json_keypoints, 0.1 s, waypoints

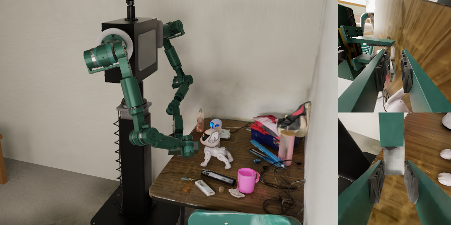R 253 -36 82, -28 71 -65, 93 37 0, 26. L 234 2 95, 31 -75 -58, -22 54 -81, 18. Base. Camera 695 -1680 936, -28 90 -34, 96 30 0
{"right": {"points": [286.5, -121.5, 159.2, 231.2, -44.9, 81.7, 274.1, -27.8, 81.7]}, "left": {"points": [197.5, 92.7, 164.9, 230.1, 12.6, 79.4, 238.5, -8.0, 110.6]}, "base": [0.0, 0.0, 0.000]}

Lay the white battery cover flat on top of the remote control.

{"right": {"points": [286.3, -121.1, 159.7, 237.0, -42.7, 81.6, 268.0, -30.3, 81.7]}, "left": {"points": [197.3, 93.0, 164.8, 232.0, 7.8, 87.1, 236.3, -3.0, 103.4]}, "base": [-0.1, 0.1, 0.001]}
